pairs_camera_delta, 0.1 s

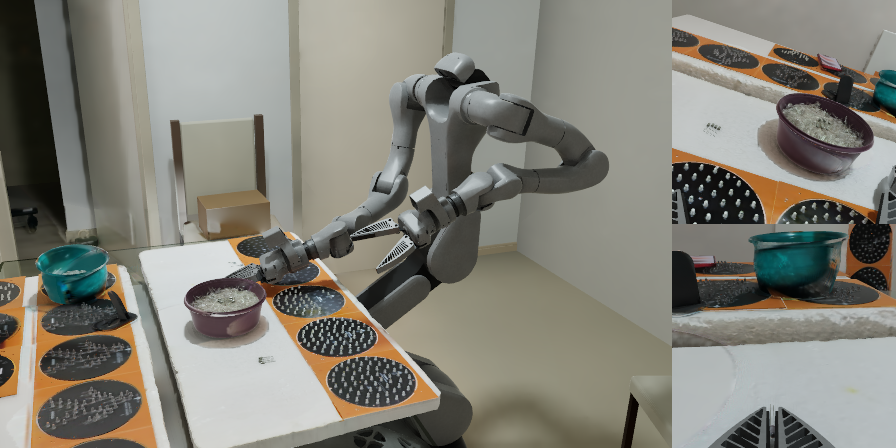R -303 163 1819, -92 37 -10, -24 -33 91, 4. L 76 70 1661, -87 46 -18, -44 -56 70, 119. Camera 840, 0 -94 -34

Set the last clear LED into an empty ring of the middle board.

R: position x=+1 y=-7 z=-1 rotation rx=+0.0 ry=+0.3 rz=-0.1 grip=-4
